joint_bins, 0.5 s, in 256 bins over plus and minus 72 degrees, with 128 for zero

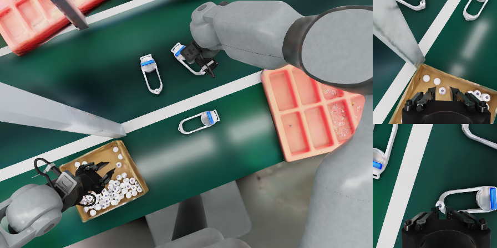R joints 48 65 -128 78 46 -2 -44, 533 -251 37, 0 0 -100, 94 35 0, 14. L joints -63 -41 127 -129 -91 27 -9, 316 152 106, 17 -30 -94, -86 -50 0, 29. Camera 280 -111 871, 10 -2 -99, -35 -94 -2

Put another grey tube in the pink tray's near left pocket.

128 128 128 128 128 128 129 9 128 128 128 128 128 128 128 84
